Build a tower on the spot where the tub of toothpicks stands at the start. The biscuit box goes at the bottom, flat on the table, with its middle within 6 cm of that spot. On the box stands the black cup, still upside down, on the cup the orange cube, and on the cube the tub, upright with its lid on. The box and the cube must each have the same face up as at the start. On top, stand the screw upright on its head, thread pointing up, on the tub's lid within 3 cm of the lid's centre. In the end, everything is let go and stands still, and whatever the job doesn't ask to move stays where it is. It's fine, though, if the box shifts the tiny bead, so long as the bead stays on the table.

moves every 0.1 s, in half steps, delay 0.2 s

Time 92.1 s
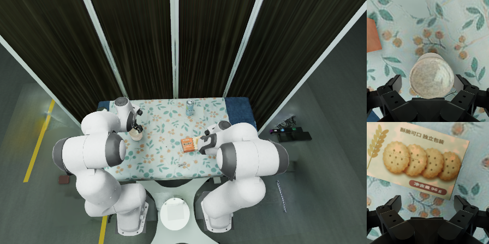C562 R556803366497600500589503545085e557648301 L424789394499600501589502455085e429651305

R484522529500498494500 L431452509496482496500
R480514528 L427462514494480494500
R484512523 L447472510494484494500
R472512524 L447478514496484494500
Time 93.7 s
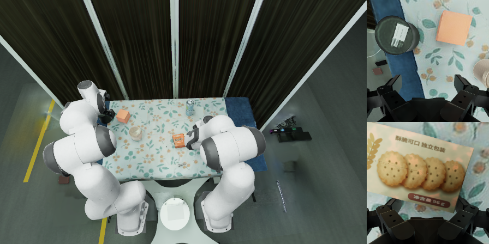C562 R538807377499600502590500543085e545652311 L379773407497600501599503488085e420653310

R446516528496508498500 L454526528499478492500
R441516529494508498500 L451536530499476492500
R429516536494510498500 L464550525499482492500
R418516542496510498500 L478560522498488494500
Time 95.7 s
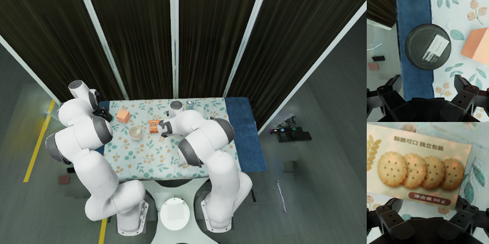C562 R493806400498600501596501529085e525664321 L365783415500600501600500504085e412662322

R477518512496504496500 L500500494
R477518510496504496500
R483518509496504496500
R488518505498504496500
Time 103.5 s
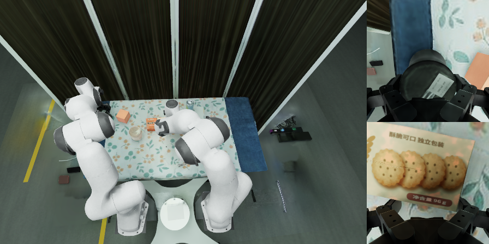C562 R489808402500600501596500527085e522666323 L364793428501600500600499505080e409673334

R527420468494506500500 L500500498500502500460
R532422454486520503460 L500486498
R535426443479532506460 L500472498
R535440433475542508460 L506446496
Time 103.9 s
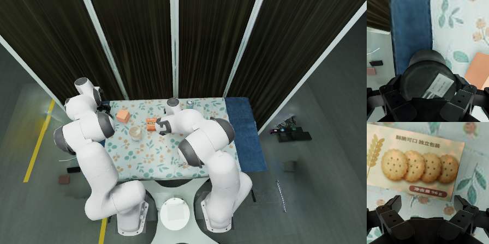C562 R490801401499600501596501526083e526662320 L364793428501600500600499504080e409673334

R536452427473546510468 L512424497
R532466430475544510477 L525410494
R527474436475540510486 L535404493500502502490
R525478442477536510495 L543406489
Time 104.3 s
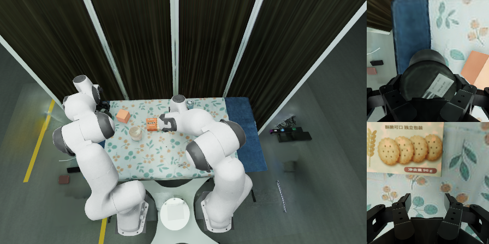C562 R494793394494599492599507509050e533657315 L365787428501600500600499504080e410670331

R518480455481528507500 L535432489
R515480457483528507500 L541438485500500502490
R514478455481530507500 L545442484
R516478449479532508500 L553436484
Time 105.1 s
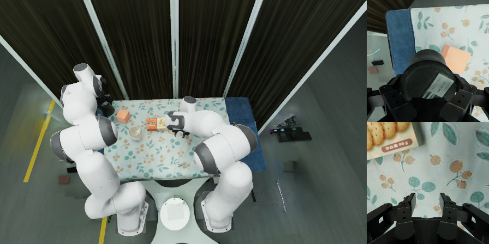C562 R500791383483597481597513481040e540653310 L378764426501600500600499499080e417660321

R513478459483526509500 L567474485
R513478457483526509500 L572480484
R514478455481528509500 L574486482500498502490
R514478451479530510500 L584488481
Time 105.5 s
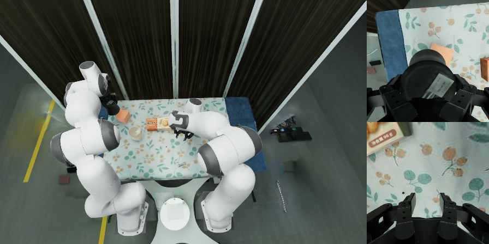C562 R502790378477595477594515469040e542651308 L389759425501600500600499497080e421656317

R511478459483526509500 L568492483
R511478459483526509500 L571496486500498504490
R510478455481528509500 L573498486
R512478451479532510500 L583502485
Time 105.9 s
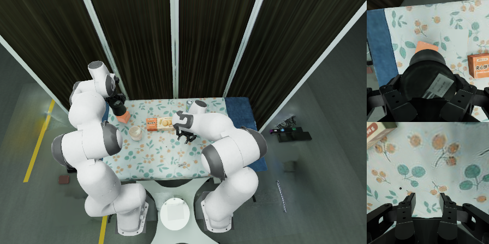C562 R505790373472593475589515457040e545650306 L401758423502600499600498496080e424654313

R509478459483526511500 L567502489
R509478459483526511500 L571502490504498502490
R509476459481528511500 L573504492
R510476455479532512500 L581504492506498502490
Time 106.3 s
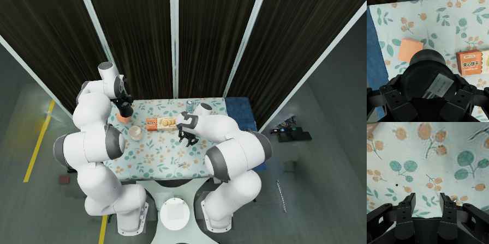C562 R507789368466590473583515446040e548649303 L413758421501600498600499494080e427653311

R507478460483526511500 L567504495506496502490
R507478460483526511500 L570504498506496502490
R507478458481528511500 L572506498508496503490
R508478454479530512500 L582508499508498503490
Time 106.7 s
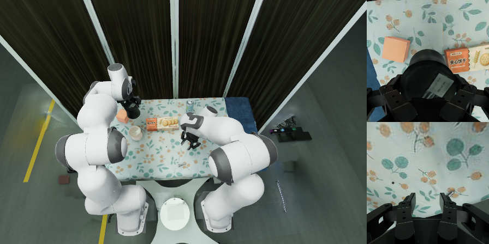C562 R510789363460587472575514436040e551648301 L425758418502600497600498493080e430652309

R505478462483526511500 L566506499508496503490
R505480462483526513500 L570510500506496502490
R505480462483528513500 L572512500506496502490
R505480458481532515500 L582514499508498503490
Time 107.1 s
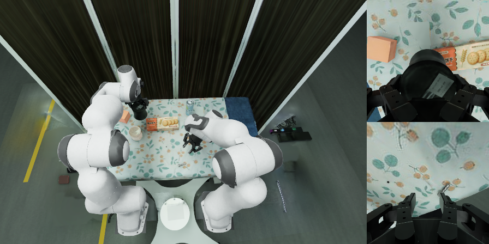C562 R512789358454584471567511427040e554647298 L437759416501600497600498492080e432651307

R505480466483526513500 L566512501508498503490
R503482466483526513500 L570518502508498503490
R503486466483528513500 L570524502506496502490
R503488462481532515500 L578530502506496500490
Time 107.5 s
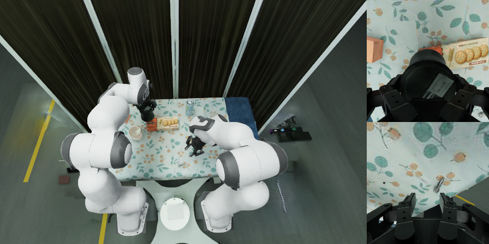C562 R514789353448581472558509419040e557647296 L448761415501600497599499490080e434651307

R500488470483526513500 L566528507506496500490
R498492472483526513500 L561542511506496500490
R494496477485526513500 L551552514506496500490
R492498479485526513500 L547558514506496500490
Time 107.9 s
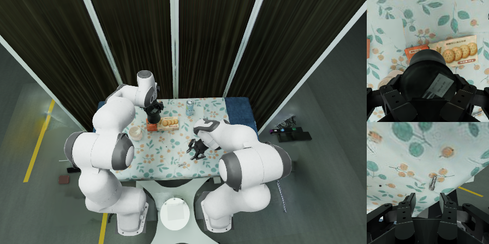C562 R516790348443577474547505412040e559647294 L459764412500600497599499489080e436651307

R493500483485522513500 L543556515506496500490
R495498488487518511500 L537548517506496500490
R493504493491512509500 L527540518506496498490
R488506495493508509500 L519536520506496498490
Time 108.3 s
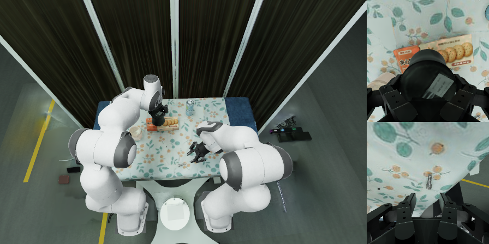C562 R516792345438574476538502407040e559647294 L465770411500600497599500488080e438653310

R488510497495506508500 L515532519506494498490
R488512497495504508500 L513530519506494500490
R486514497496502506500 L513530519506494500490
R486514497496500506500 L515530519506494500490
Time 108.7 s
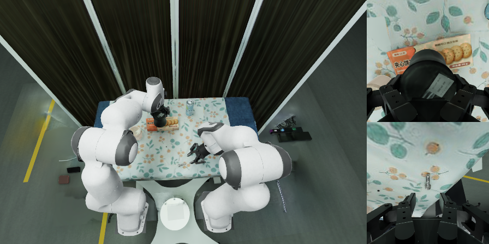C562 R516793344435573477534501406040e559647295 L467774411500600497599500488080e438654312

R484514497496500506500 L515530517506494498490
R482510501498500506500 L513524519506494498490
R482504503498500506500 L511518519506494498490
R482500505 L509514519506494498490
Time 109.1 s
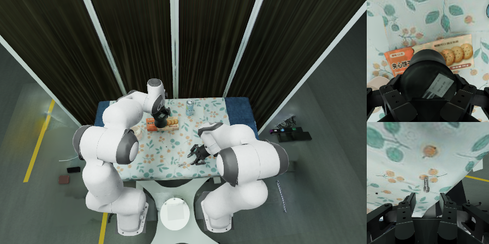C562 R517795343435572478533500406040e557647298 L468777411500600497599500488080e439654314

R482498505 L509510519506496498490
R481496507 L509510519506496498490
R482496505 L507510515
R486498505 L505508510
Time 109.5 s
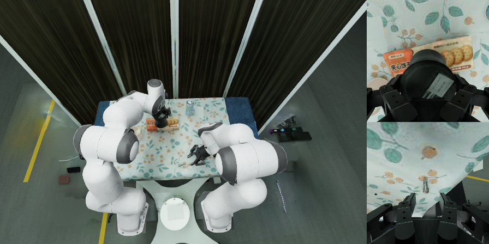C562 R516796342435572478533500405040e556647299 L468778412500600498599500488080e439655315

R489498507 L504506506
R495500508 L502500504
R500500506
L500496502
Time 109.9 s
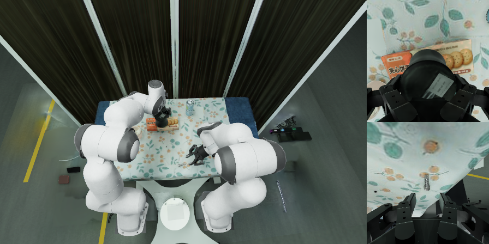C562 R514795343433571477533500406040e556648299 L469779413500600500599500490080e439655316

L500496502
hold
hold
hold
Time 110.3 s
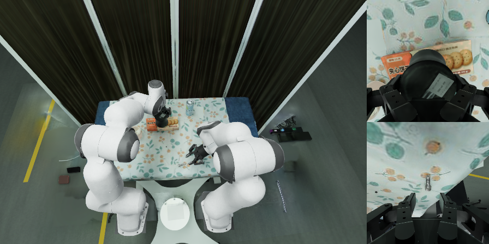C562 R514796343433571477533500406040e555648300 L469779413501600500599500490080e439656316

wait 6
L500506500
L502510502
L502514502
L502516502
L504518504
L504516504
L504516506
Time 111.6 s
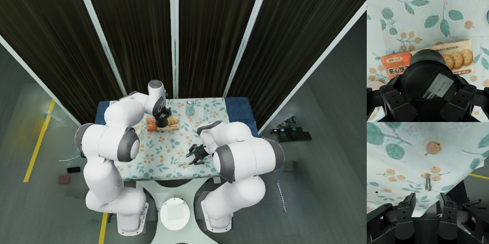C562 R514796343433571477533500406040e555648300 L469780413500600500599500489080e439656316

L504512506
L503508508
L503506508
L505506508
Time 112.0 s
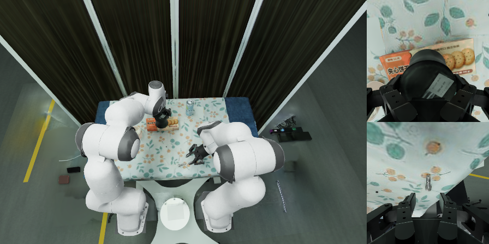C562 R514796343433571477533500406040e555648300 L469781413500600499599500489080e439656317

L503506508502498500514
L504506506502498500505
L504504506500498500505
L502502504
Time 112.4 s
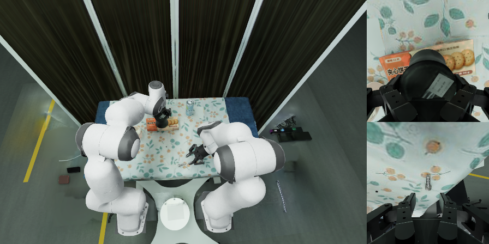C562 R514795343433570477533500406040e555648300 L469782413500600500599500489082e439656317

hold
hold
hold
hold
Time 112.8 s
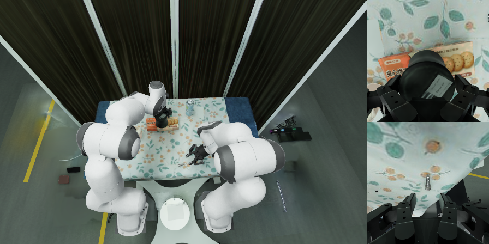C562 R514795343433570477533500406040e555648300 L470782414500600500600500490085e439657318

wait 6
L498486498
L498474498
L498462498
L498450494
L497430492
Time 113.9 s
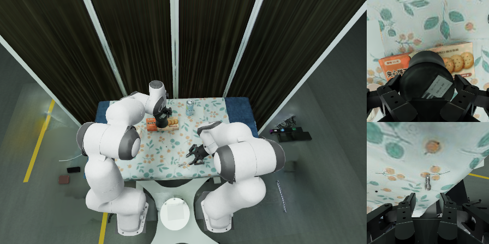C562 R514795343433570477533500406040e555648300 L470782415500600500600500490085e439657318

L493414489
L460410493500504498500
L430410498500508498500
L406438501498512498500
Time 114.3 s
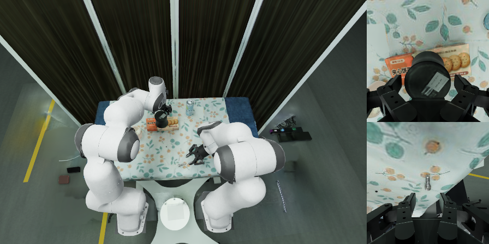C562 R514795343433570477533500406040e555648300 L469774416499600500600501490085e439655315

L394466502496512496500
L398488500496512496500
L404504500496514496500
L410512499496514496500
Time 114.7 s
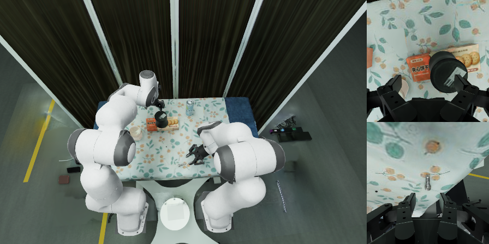C562 R514795343433570477533500406040e555648300 L456765418498600501599502488085e436653311

L412518501496514494500
L411524503496514494500
L411526507498514494500
L413526511500514494500
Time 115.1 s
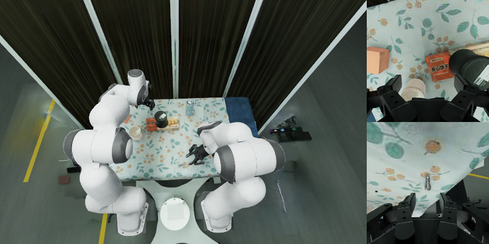C562 R514795343433570477533500406040e555648300 L441767420498600500599502483085e433653312

L414526517500514494500
L414526521502512494500
L414526525502512494500
L414530525502514494500
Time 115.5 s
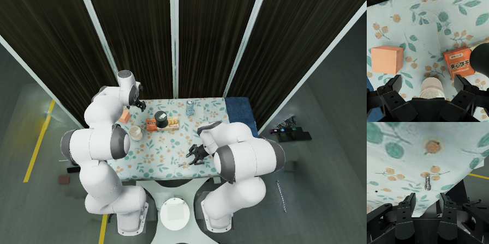C562 R514795343433570477533500406040e555648300 L427770420497600498598502479085e430654314

L414532525502514494500
L414532527502514494500
L422538526505512492500
L434540525505512492500
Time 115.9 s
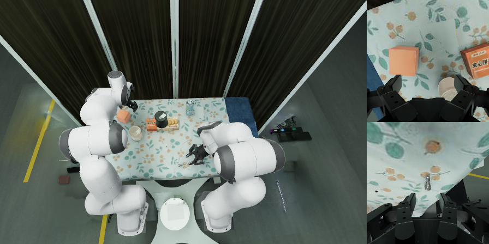C562 R514795343433570477533500406040e555648300 L413774422497600498597502475085e427657318

L448540522504510494500
L460534519504510494500
L472526518504510494500
L481522515504508494500
